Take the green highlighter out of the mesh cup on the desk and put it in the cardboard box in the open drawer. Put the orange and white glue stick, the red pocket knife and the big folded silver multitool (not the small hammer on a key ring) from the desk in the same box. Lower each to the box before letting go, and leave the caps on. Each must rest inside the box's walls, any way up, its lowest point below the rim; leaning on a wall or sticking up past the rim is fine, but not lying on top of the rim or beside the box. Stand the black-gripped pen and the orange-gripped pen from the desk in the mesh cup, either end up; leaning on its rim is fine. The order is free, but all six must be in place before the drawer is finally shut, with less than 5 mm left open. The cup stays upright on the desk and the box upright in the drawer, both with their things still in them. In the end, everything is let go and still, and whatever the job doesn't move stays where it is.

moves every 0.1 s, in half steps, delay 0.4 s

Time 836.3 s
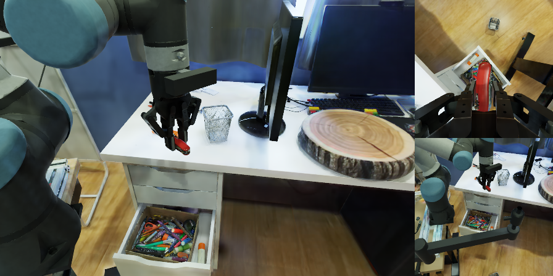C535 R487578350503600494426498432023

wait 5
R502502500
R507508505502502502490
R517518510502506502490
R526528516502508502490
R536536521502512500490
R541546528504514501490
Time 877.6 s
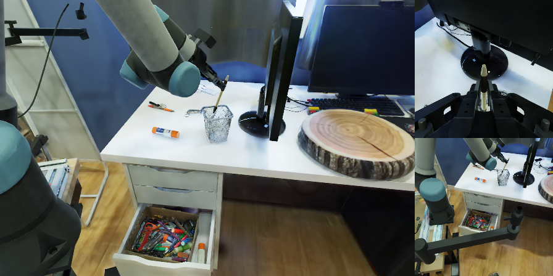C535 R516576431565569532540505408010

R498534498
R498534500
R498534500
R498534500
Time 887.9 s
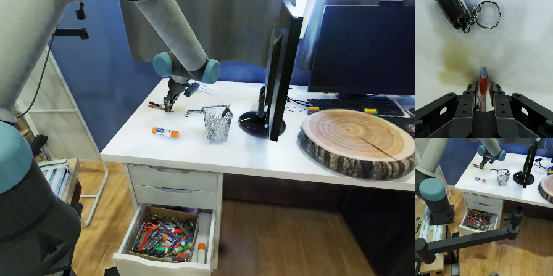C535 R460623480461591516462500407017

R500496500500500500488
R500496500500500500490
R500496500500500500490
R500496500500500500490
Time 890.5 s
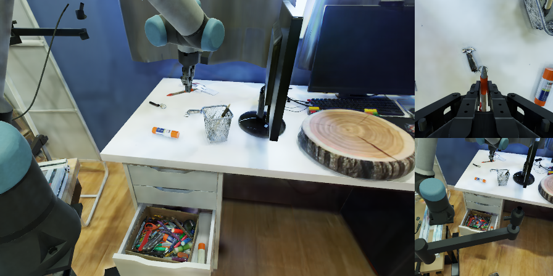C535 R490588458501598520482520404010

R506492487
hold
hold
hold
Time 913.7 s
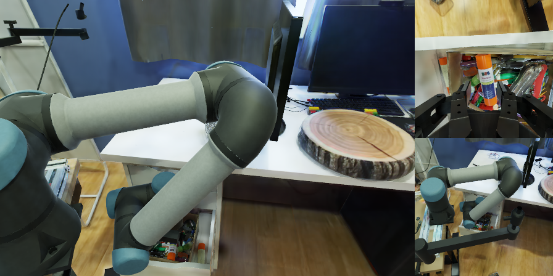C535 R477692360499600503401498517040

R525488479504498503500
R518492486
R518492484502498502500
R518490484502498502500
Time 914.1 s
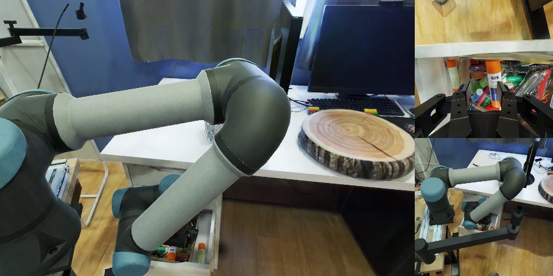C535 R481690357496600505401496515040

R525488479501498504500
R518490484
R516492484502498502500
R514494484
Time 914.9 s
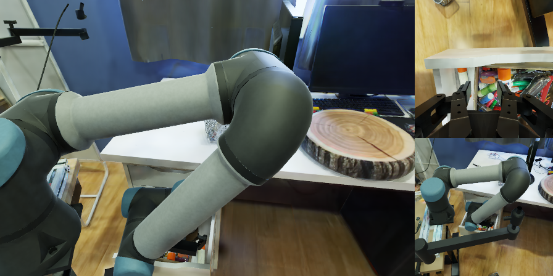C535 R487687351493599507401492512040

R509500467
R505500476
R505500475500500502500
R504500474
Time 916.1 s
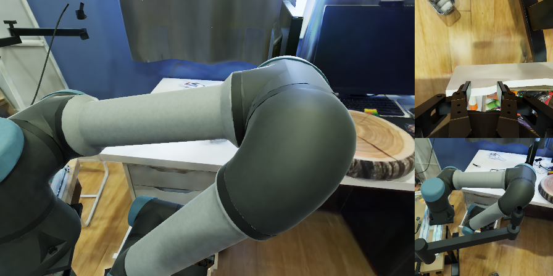C535 R492686336488599510401487512040

R500534498
R500536502
R500528502
R501524504
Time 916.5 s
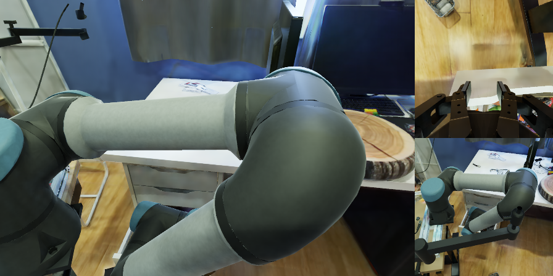C535 R493689333488599510402486512040

R501522506502500500500
R502522514
R499516520504500499500
R501508522
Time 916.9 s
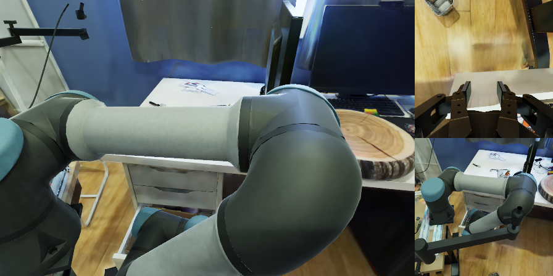C535 R493694333487599511402486511040

R501506522504500499500
R503504525
R503502525504502499500
R502502529
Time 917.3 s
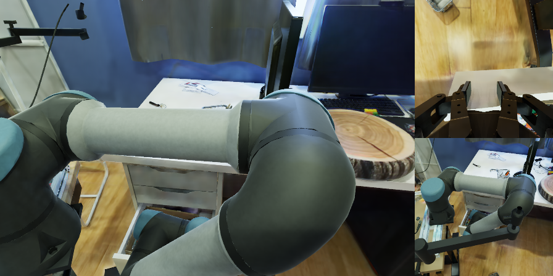C535 R493697335488598512402487511040

R504502531504502499500
R505502537504500499500
R505502535506500497500
R505502535506500497500
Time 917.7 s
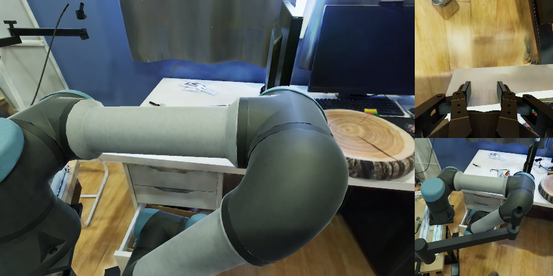C535 R493697339489598514402487511040

R505502535505500497500
R505502537504500499500
R505500537504500499500
R507500525
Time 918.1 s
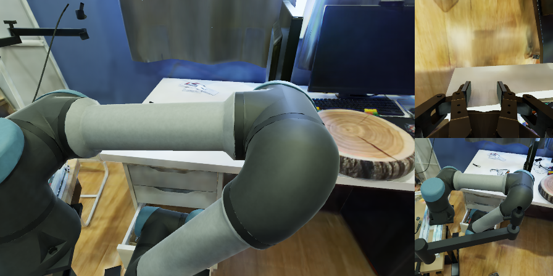C535 R494697345490598517401488511040

R507500525505500497500
R506502527
R507500537505500497500
R507502537504502499500
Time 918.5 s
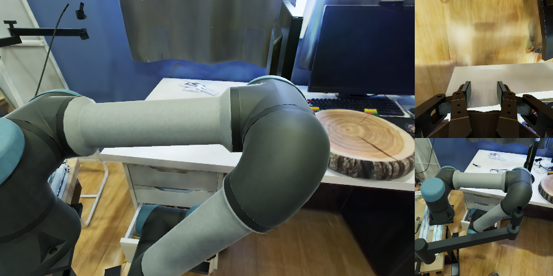C535 R494697351490598520401488511040

R507500535506502497500
R507502535506500497500
R505500535505500497500
R505502537504500499500
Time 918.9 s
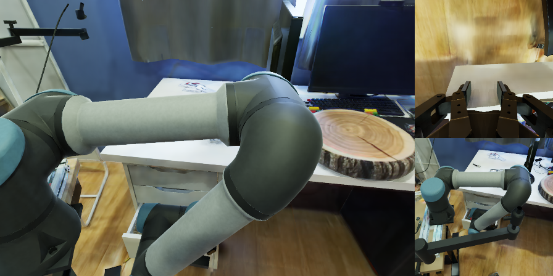C535 R495698356492597521401489511040

R504500527
R506500527504500499500
R506500527505500497500
R507500535506500497500
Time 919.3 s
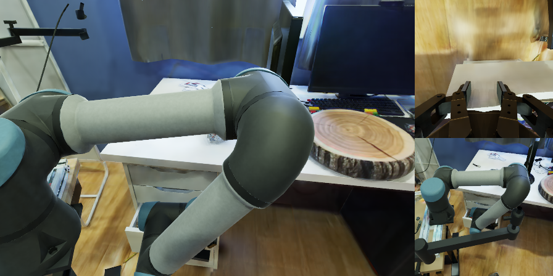C535 R496698362493597524401490511040

R507502535505500497500
R507502537504500499500
R507502537505500497500
R505500537506502497500
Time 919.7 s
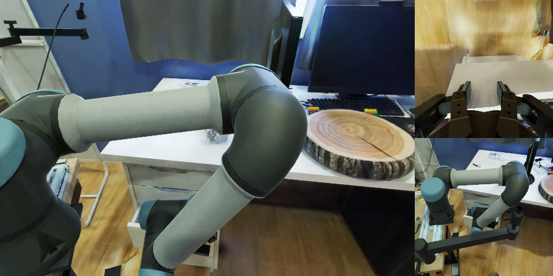C535 R496698366494596527401491511040

R505500535506502497500
R505500525
R504502527
R504500527502500498500
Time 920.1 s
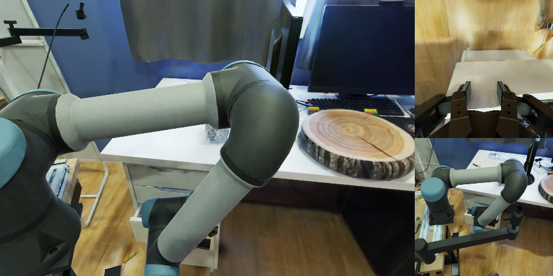C535 R497698372495596529401492511040

R506500533505500497500
R506500529
R506500527504500499500
R505502525
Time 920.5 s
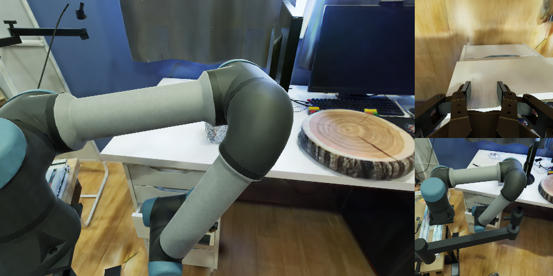C535 R497698377496595531401492512040

R505500521504500499500
R505500521
R504500519
R504500519502500498500
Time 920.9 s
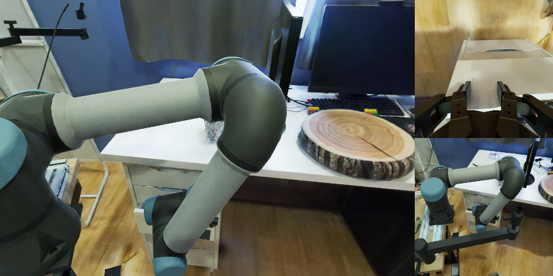C535 R498698382497594533401493512040

R504500515
R504500513
R502500512502500498500
R502500512
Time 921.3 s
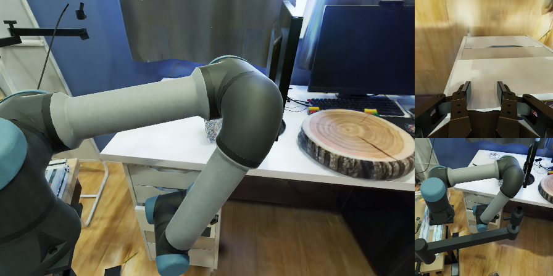C535 R498698385498594535401493511040

R502500512
R503502510
R501502510
R501500506
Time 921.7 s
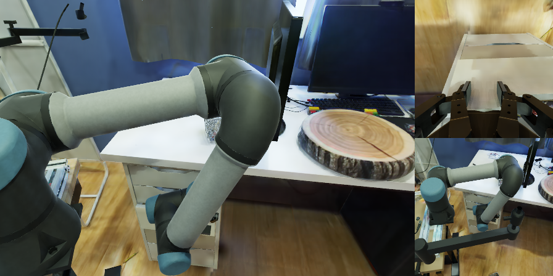C535 R499698387498594535401494511040

R501500506502500500500
R501500506
R503500508
R501500508
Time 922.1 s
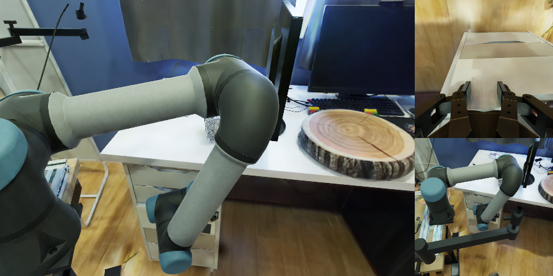C535 R499698388499593536401494511040

R503500506502500498500
R501500508
R503500508
R503502508
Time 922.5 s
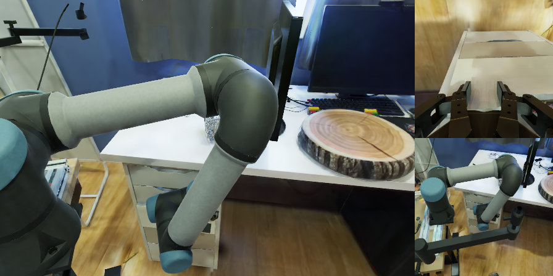C535 R499698389499593536401494511040

R503502506
R503500508
R501500506
R501500504
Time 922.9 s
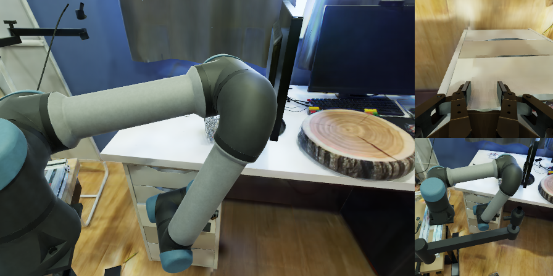C535 R499698390499593537401494511040

hold
hold
R499496494
R498490488
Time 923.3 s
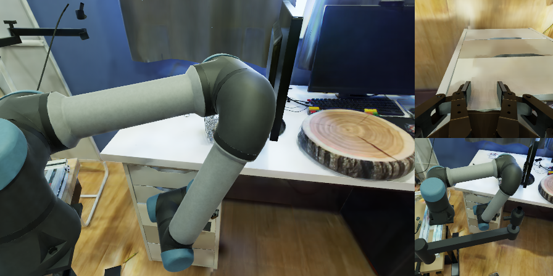C535 R499698391499593537401495511040

R497484477502500500537
R499480476502500500537
R500480472500500498536
R500478474500500498522
R500480472500500498510
R500478472
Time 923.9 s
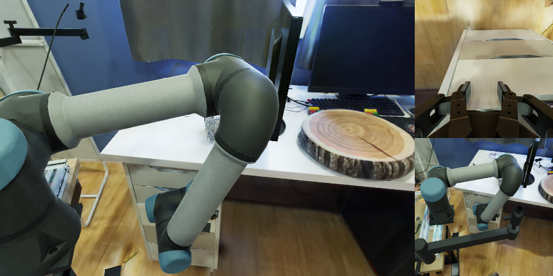C535 R499696389499593538401494511048

R500480472
R499482480
R500486482500500500508
R500486482500500500508
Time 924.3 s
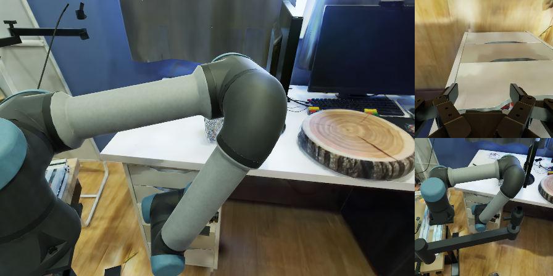C535 R498693384499593538401495511077

R502490486500500500507
R501494494
hold
hold
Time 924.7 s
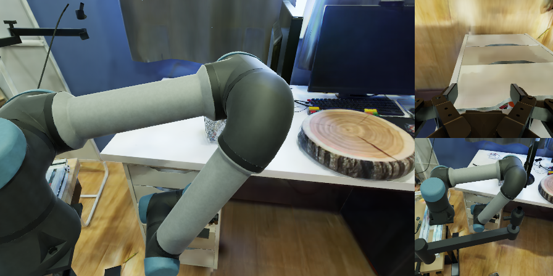C535 R498690380499593538401494511081

hold
hold
hold
hold
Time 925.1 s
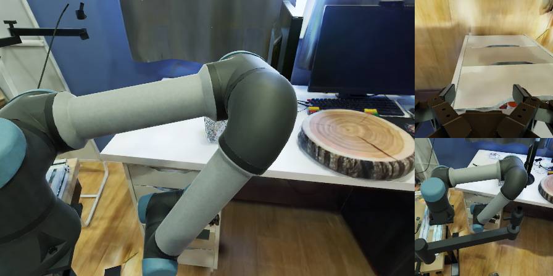C535 R498690379499593538401494511085

hold
hold
hold
hold
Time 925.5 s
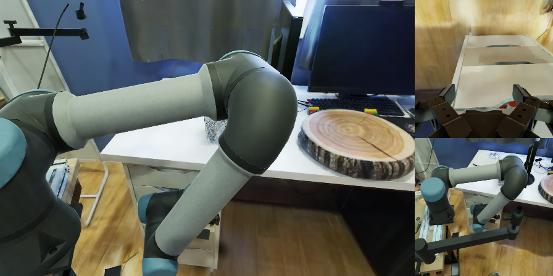C535 R498689379499593538401494511085

hold
hold
hold
hold
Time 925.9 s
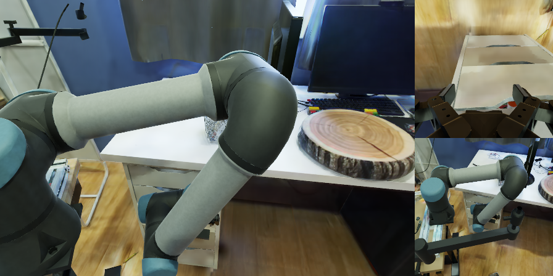C535 R498689379499593538401494511085

done
